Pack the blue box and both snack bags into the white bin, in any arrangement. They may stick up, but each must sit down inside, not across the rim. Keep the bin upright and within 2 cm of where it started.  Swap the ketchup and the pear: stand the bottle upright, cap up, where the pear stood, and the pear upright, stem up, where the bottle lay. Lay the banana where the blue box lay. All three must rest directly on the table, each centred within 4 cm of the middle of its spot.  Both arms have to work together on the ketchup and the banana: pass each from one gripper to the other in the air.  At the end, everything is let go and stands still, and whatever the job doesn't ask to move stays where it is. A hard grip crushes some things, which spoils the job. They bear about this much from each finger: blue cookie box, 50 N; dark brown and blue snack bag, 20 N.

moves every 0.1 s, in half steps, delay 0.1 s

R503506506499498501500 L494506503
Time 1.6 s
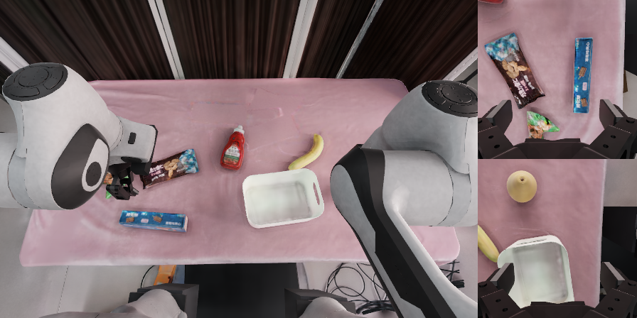C566 R565645295502600495499495400085e560557181 L439641304498600501494501400085e436558185

R506510511499494501500 L489510506
R518538541494482506500 L458538517
R528560568492470511500 L432560525
R544594606487456518500 L394596538499504499500
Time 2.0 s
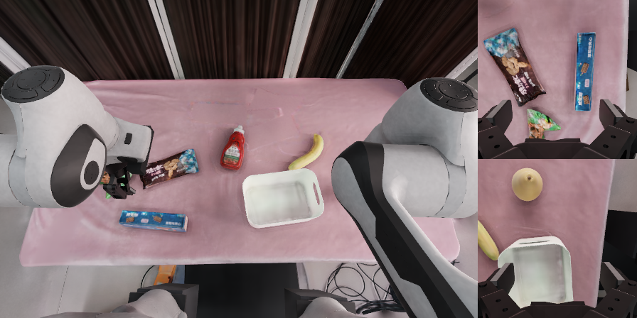C566 R567650300500600493509493401085e561555190 L434646305498600501494501400085e435556189

R552608626487446521500 L377610547
R554614636487444524483 L364620554499504499490
R554614636487444527483 L366620555500504500490
R551608633490444530486 L370616557500504500493
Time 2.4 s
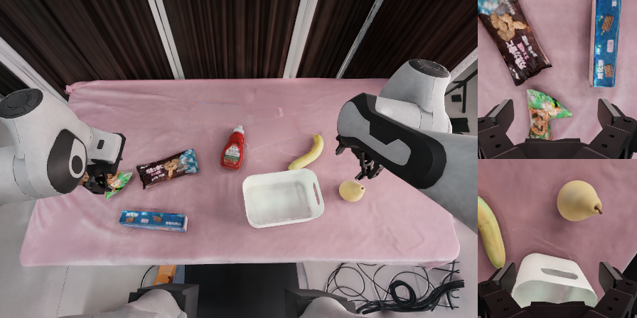C566 R578674324490598482548489413077e565553233 L408669314499600500492500400078e433551212

R552606629492446531500 L369616555
R540584602494460525500 L391602547500502497500
R531564579497470520500 L410588540
R513528541500482511500 L452550525
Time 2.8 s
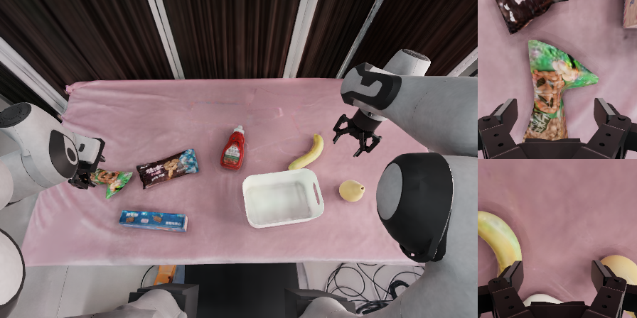C566 R588695347480594471576497436068e568570268 L383692324499600500490500400075e426554243

R504510518499494507500 L472528514
L496506504
hold
hold
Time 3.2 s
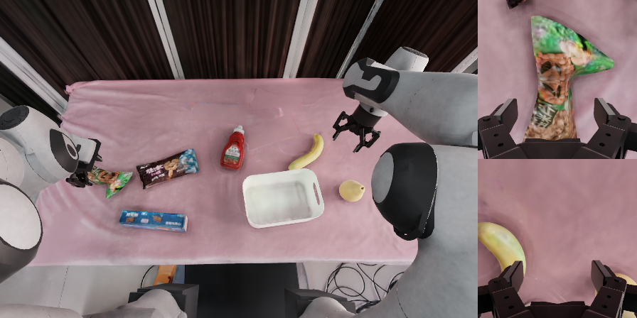C566 R589698351477593470580500440068e571575274 L378697326500600500490500401075e424557252

hold
hold
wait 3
L499510501
L497522503
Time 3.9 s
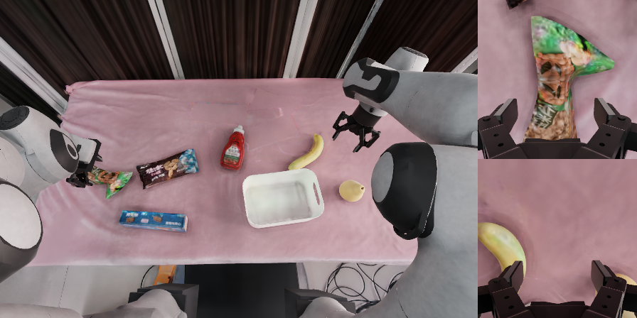C566 R589698351477593470580500440068e571575274 L378698326500600500490500401075e424558253

L497554503
L499576504
L500574503
L499556504
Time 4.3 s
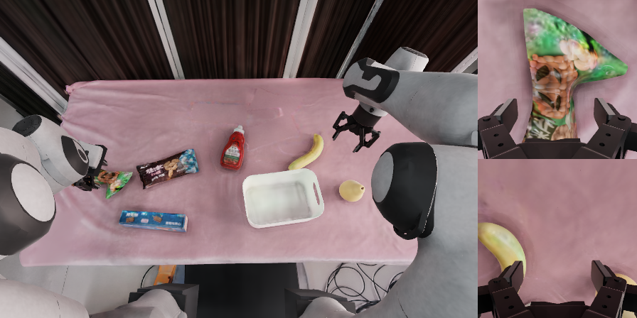C566 R589698351477593470580500440068e571575274 L378707326500600500490500401075e423561260

L499524504
L499512501
L500504500500502500460
L501502501500502500460
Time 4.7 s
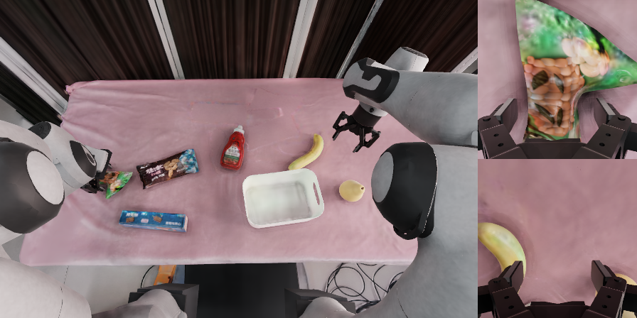C566 R589698351477593470580500440068e571575274 L378715327500600500490500401073e421566266

L500500500500500500460
L500500500500500500460
L500500500500500500460
L500500500500500500460
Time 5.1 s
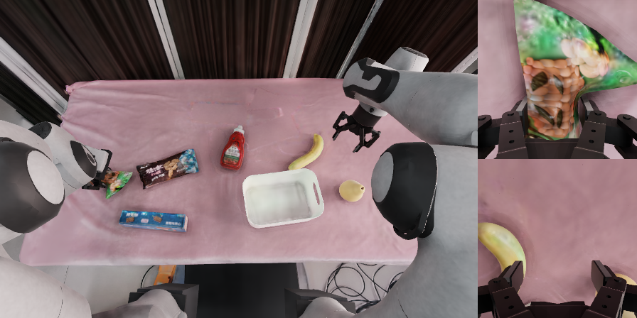C566 R589698351477593470580500440068e571575274 L378715327500600500489500401041e421566266

L501502499500500500463
L501502499500500500467
L501502499500500500467
L501496499500500500467
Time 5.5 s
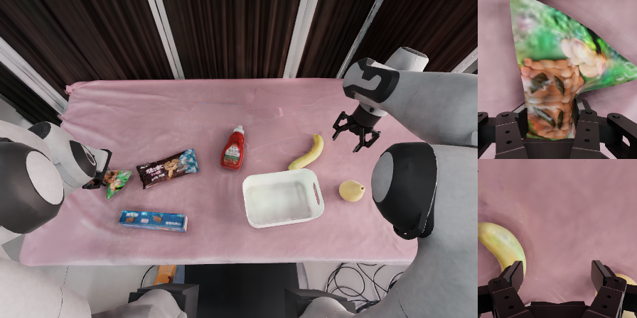C566 R589698351477593470580500440068e571575274 L377715327500600500489500401033e421565265

L501492499
L507464499
L513436499
L542396494500496500490
L569382487499492499490
L610382480499490501490
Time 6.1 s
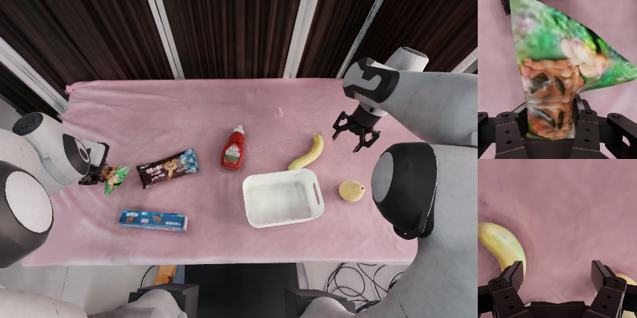C566 R589698351477593470580500440068e571575274 L383701327500600501491501400033e425559254

L627388477499488501490
L639416474499488501490
L639438477500488500490
L636472480500488503490
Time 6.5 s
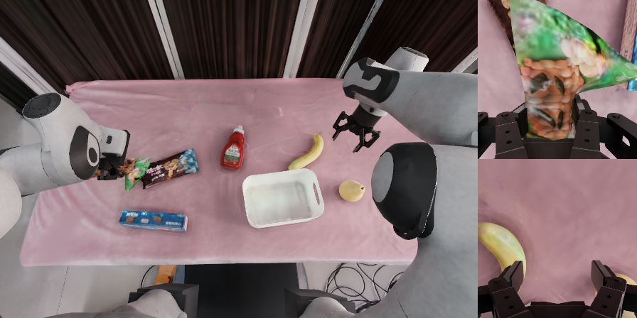C566 R589698351477593470580500440068e571575274 L410681323501600500499500400033e431551229

L639488480500486503490
L640496479500486500490
L639494480501488499490
L639494480500488500490
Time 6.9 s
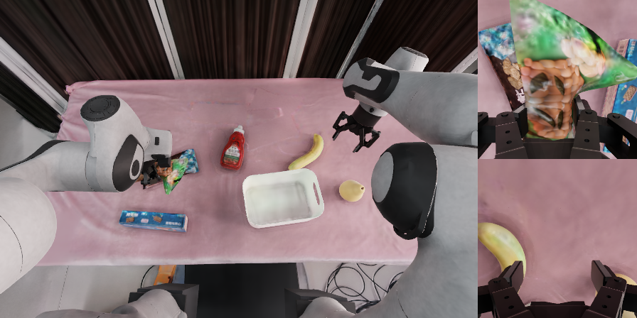C566 R589698351477593470580500440068e571575274 L440679318500600500508500400033e435550221

L640496482501486501490
L641498483500486500490
L640498484500486500490
L639498486500488500490
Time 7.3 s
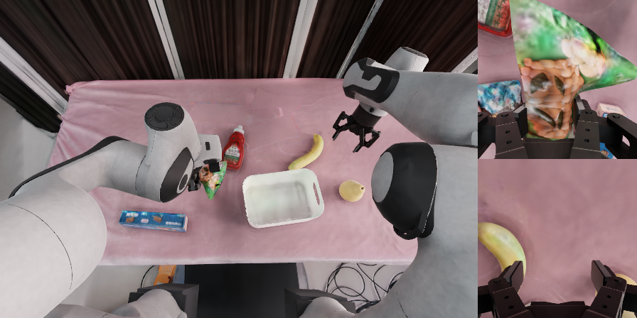C566 R589698351477593470580500440068e571575274 L470678314500600500517500401033e439550221

L639496486500488500490
L640494484500486500490
L639496486500486500490
L639496486500488500490
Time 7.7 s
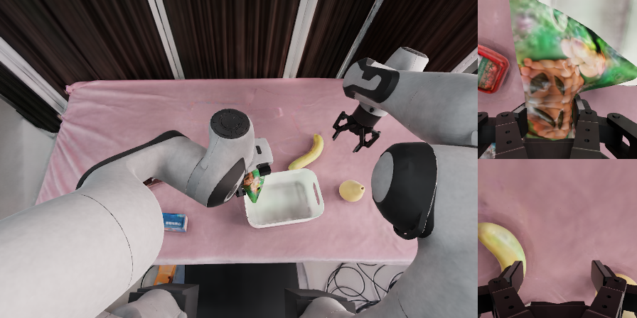C566 R589698351477593470580500440068e571575274 L500679310501600500526500403033e445551228

L636496486500488503490
L619496489500488503490
L606494493500490503490
L564496499501492501490
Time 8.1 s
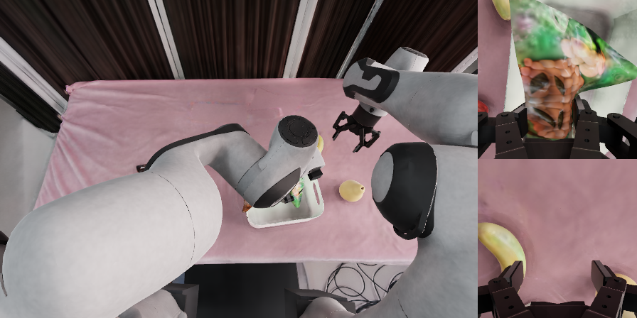C566 R589698351477593470580500440068e571575274 L527679306501600500533499406033e452553238

L535496501
L508496503
L500494503
L497494503
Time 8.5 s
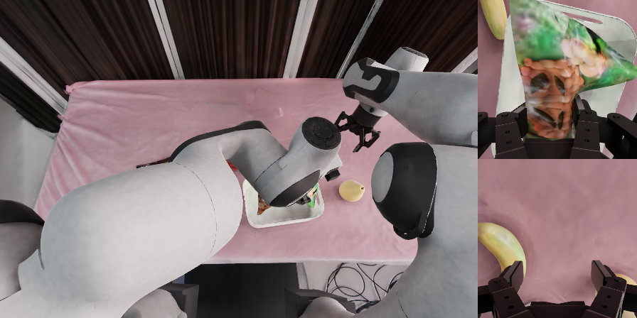C566 R589698351477593470580500440068e571575274 L535679305500600500535500407033e455555242

L496496504
L496496504
L496496504
L497496503
L499496501
hold
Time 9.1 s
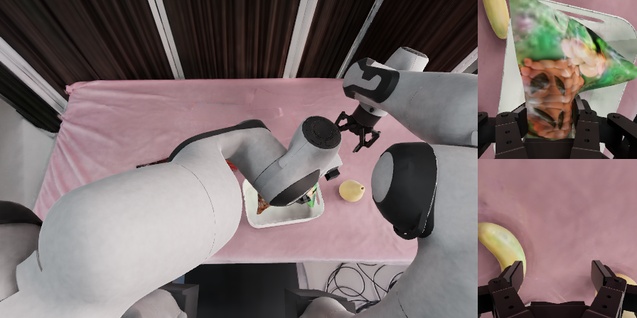C566 R589698351477593470580500440068e571575274 L534678306500600500536500407033e455555241

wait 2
L497504500
L493510499
L490538499
L492564500
L496596501
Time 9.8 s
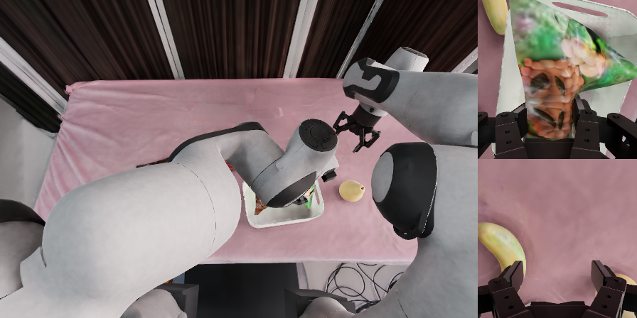C566 R589698351477593470580500440068e571575274 L533682306499600500536500407032e456556243

L501608501
L503600503
L503586503
L503556506
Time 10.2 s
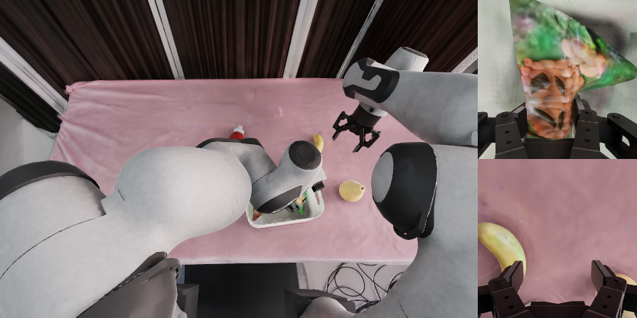C566 R589698351477593470580500440068e571575274 L532703305500600500536500407032e462562255

L504540504
L504524501
L503516500
L501508501
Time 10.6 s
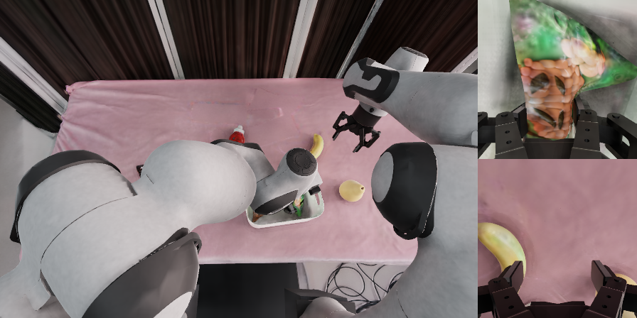C566 R589698351477593470580500440068e571575274 L532711306500600500536500407032e465566260

hold
hold
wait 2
L500498500500498500523
L500496500500498500523
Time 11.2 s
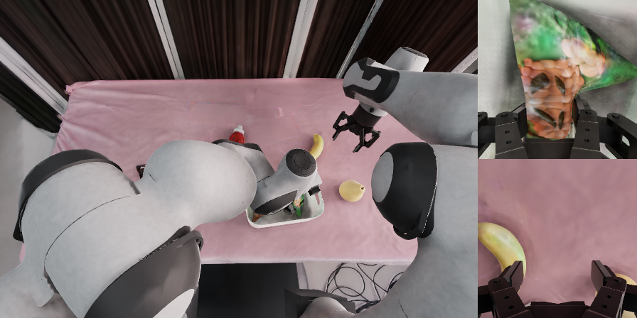C566 R589698351477593470580500440068e571575274 L532712306500600500536500407032e465566260

L500472500500500500523
L500448500500500500516
L499414496499500501508
L496400496
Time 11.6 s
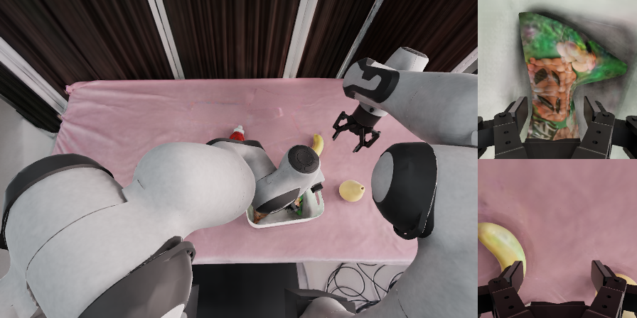C566 R589698351477593470580500440068e571575274 L533704306500600501537501407056e463564256

L496406496
L496418496
L487452499
L477474503
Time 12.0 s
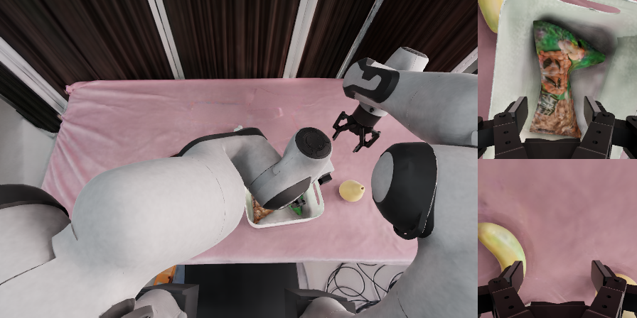C566 R589698351477593470580500440068e571575274 L532686306499600501537501407056e457557245

L441496514
L412502523
L380500535
L369498538
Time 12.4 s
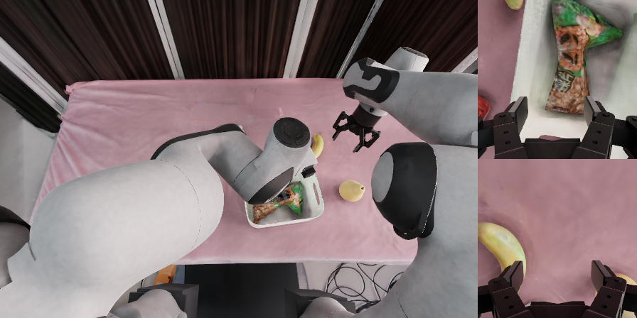C566 R589698351477593470580500440068e571575274 L519684310499600500537501407056e452554241

L363500538
L364500537
L366500538
L367500540
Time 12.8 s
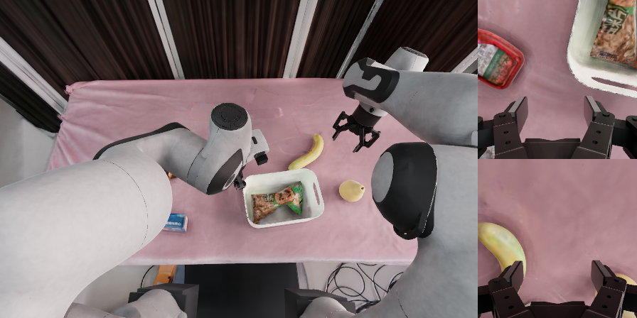C566 R589698351477593470580500440068e571575274 L490684319499600500537501407056e446552236

L366500541500502497529
L366502538500502497529
L366504538500502497526
L369506538500502500518
